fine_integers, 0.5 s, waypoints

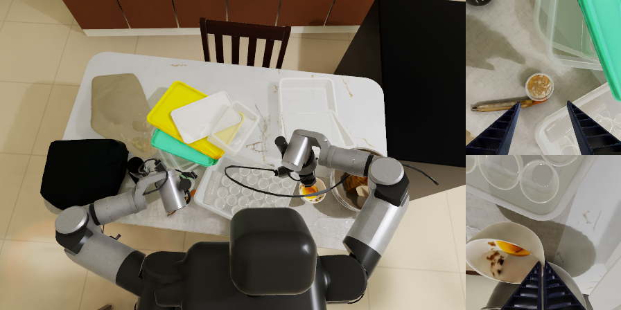R 342 -272 96, -12 -31 -94, 99 0 -12, 5. L 325 230 94, 31 4 -95, 63 -75 18, 68. Camera 65 44 1204, 32 -1 -95, -2 -100 0
34235,-27168,9553,20832,21154,-4628,501,32532,22956,9393,28362,10686,4727,6793

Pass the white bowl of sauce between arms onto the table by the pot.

34017,-27265,4536,20860,21156,-4706,0,32482,22961,9367,28363,10680,4726,6883
